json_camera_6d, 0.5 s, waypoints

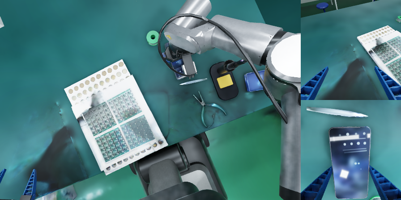R 119 -178 711, 12 9 99, -94 34 8, 78. L -435 243 565, 3 -81 58, 100 -2 -7, 101. Camera 741, -8 -1 -100
{"right": {"position": [0.119, -0.178, 0.711], "rotation": [0.334, 0.934, -0.125, -0.935, 0.345, 0.079], "gripper": 0.078}, "left": {"position": [-0.435, 0.243, 0.565], "rotation": [-0.065, -0.585, -0.808, 0.997, -0.016, -0.069], "gripper": 0.101}}

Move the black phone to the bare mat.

{"right": {"position": [0.119, -0.185, 0.717], "rotation": [0.335, 0.934, -0.124, -0.936, 0.345, 0.073], "gripper": 0.068}, "left": {"position": [-0.435, 0.243, 0.565], "rotation": [-0.065, -0.585, -0.808, 0.997, -0.016, -0.069], "gripper": 0.101}}
